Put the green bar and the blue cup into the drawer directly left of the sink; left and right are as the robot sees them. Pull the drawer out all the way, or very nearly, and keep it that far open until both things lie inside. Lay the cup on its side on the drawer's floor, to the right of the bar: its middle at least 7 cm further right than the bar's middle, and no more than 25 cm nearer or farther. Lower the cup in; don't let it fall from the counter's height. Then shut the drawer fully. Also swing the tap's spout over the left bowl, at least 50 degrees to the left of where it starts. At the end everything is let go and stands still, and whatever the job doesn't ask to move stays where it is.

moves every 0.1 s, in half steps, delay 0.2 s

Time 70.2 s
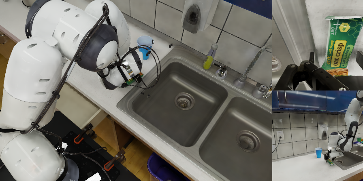C556 R501728422522595522432499573076e469581341

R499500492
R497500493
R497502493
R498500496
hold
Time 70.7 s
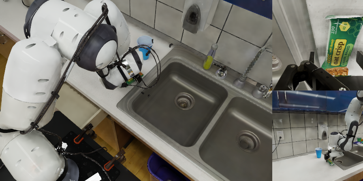C556 R501727422523595522432500573076e469581341

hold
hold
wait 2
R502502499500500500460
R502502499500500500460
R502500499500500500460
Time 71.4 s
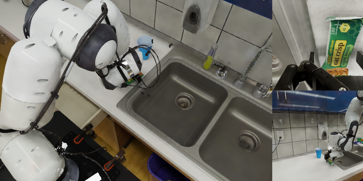C556 R501727422523595521432500573075e469580341

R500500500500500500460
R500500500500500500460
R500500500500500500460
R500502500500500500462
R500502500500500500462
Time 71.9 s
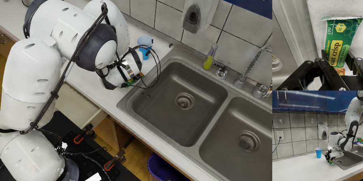C556 R501727422523595521432500573038e469580341

R500502500500500500462
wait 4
R497474499496500502490
R495446498
R465414496492496508490
R437390491491492508490
